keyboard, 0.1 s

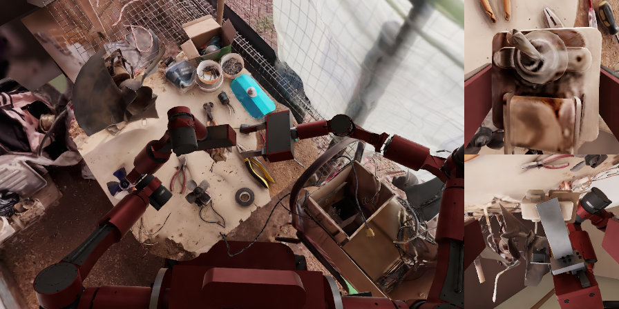R 61 910 437, -91 40 -1, -8 -20 -98, 91. L -24 948 429, 32 94 11, 95 -32 -2, 64. Camera 1106, 2 92 40, 100 -2 0

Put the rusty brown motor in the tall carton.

L> a1 x41
